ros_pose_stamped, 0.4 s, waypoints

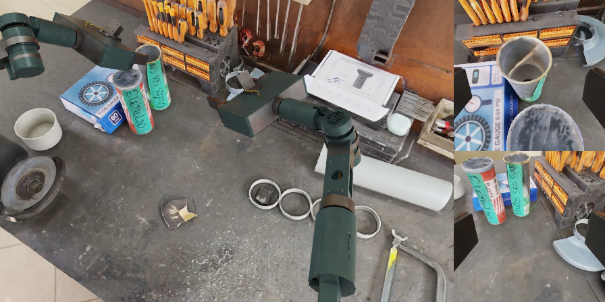R 675 32 228, 24 85 -47, 96 -27 0, 80. L 658 292 232, 71 -4 -70, -9 -99 -4, 80. Camera 214 -255 813, 47 30 -83, 53 -84 0
right_pose: {position: {x: 0.6748, y: 0.0324, z: 0.2279}, orientation: {x: -0.683, y: -0.517, z: -0.412, w: 0.311}}
right_gripper: {position: 0.0797}
left_pose: {position: {x: 0.6576, y: 0.2923, z: 0.2323}, orientation: {x: -0.921, y: 0.052, z: -0.387, w: 0.002}}
left_gripper: {position: 0.0800}

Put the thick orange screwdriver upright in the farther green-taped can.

right_pose: {position: {x: 0.6749, y: 0.0323, z: 0.2278}, orientation: {x: -0.683, y: -0.517, z: -0.412, w: 0.311}}
right_gripper: {position: 0.0800}
left_pose: {position: {x: 0.7241, y: 0.2937, z: 0.2515}, orientation: {x: -0.927, y: 0.010, z: -0.371, w: 0.048}}
